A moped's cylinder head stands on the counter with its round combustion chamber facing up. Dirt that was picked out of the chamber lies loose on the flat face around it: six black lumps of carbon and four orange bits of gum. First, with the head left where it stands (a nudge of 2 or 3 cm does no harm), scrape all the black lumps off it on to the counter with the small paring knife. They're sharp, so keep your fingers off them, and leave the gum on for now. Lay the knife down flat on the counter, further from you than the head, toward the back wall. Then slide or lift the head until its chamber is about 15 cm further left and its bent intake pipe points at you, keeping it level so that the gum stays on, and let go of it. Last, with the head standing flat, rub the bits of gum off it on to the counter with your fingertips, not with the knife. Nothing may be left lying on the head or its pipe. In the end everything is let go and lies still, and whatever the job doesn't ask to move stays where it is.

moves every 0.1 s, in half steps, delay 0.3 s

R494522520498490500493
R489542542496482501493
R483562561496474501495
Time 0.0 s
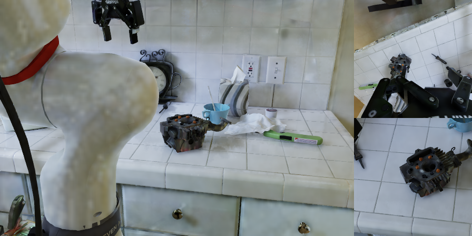C520 R464527468508599514416499554087e451451339

R487552552496478501500
R487554558496476499494
R486550565496472499494
R484552575496468499500
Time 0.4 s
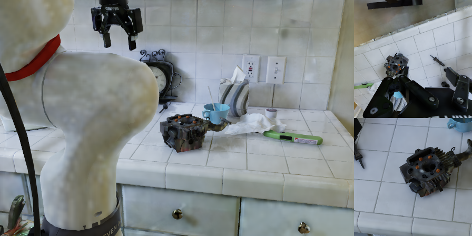C520 R463533471506599514412499548080e452450344

R487538560498474498500
R486542565496474499494
R485546569496472499494
R483554578496468499495
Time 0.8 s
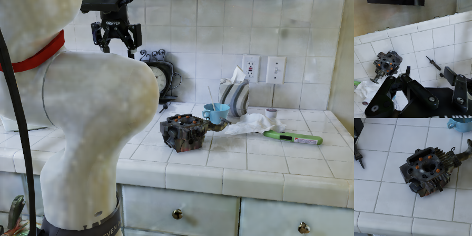C520 R461542478504599512407499538074e455448354

R486540565498474498500
R487546569498474498493
R485548571498472498493
R483556578496468501494
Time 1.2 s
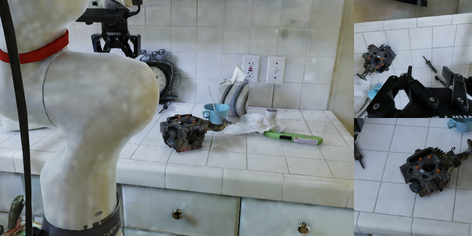C520 R458549486503599510403500526068e458448365

R486542565496476501500
R485546569496474501494
R486550573498472500493
R481558580498468500495
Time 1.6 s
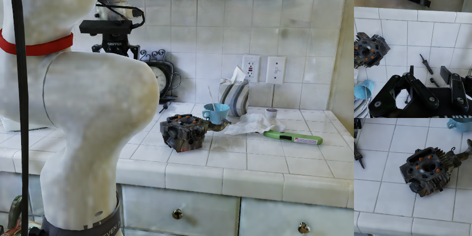C520 R456557493501600508401500514061e462449376

R486544565498476500500
R486550565498474500496
R487556567498470498495
R484566571498466498495
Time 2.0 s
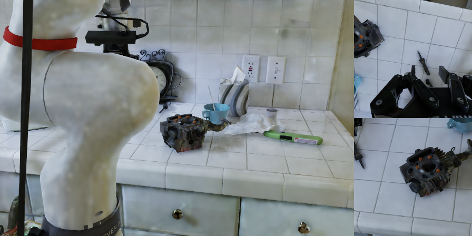C520 R454565501500600506400500502055e464452387

R487550558498476500500
R486558556498474500500
R490566556498472498500
R490570556498470498500
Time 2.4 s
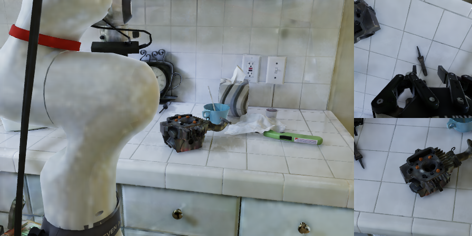C520 R452574507500600504401500489050e467457398

R491558549498476498500
R492554545498478500500
R495544540500480500500
R496538538500480498500
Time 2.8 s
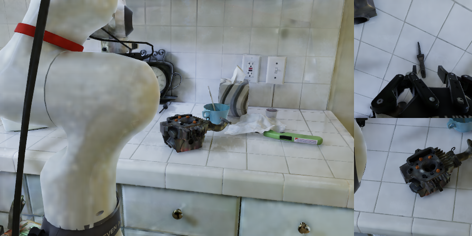C520 R451584512499600502403500477050e469462407

R497534533502482498500
R497528531502486498500
R498524527502488500500
R500520527502488500500
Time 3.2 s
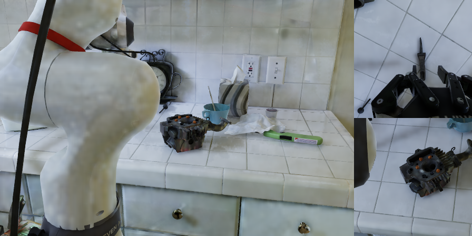C520 R450591515499600500405499469050e470467413

R501518524502488498500
R501516524502490498500
R501516524502490498500
R503512522502492498500
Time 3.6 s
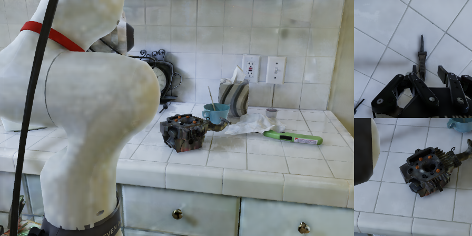C520 R449595517499600499407499465050e470470416

R504506519502494498500
R504502518502494498500
R504500516503494497500
R506498515
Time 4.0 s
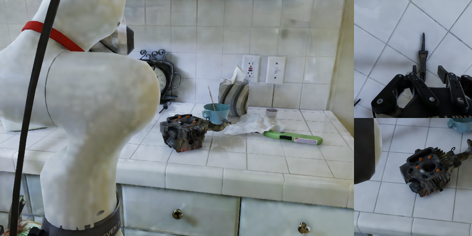C520 R449597518499600499407499462050e470472418

R506498515
R505500513
R504500509
R501502506
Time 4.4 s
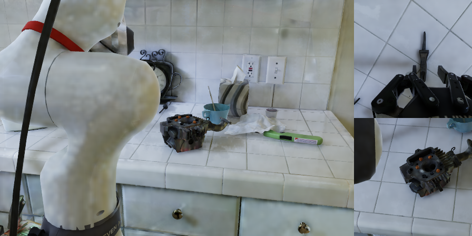C520 R449597519500600499408499461050e470472419

hold
hold
hold
hold
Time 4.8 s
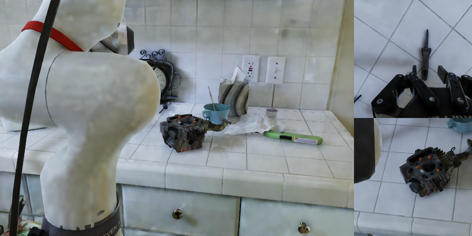C520 R449597520500600500409500460050e470473419

hold
R498514498
R496524499
R496534499
R494534499
R496530501
R496524501500502500495
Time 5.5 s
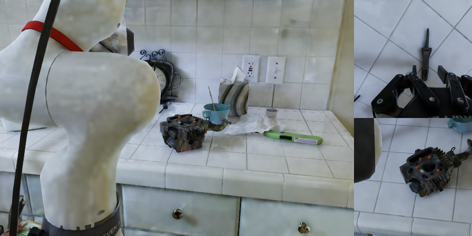C520 R449599520500600500409500459050e470474420

R498520502500502500495
R498516502
R498514502500502500493
R498514502500502500493
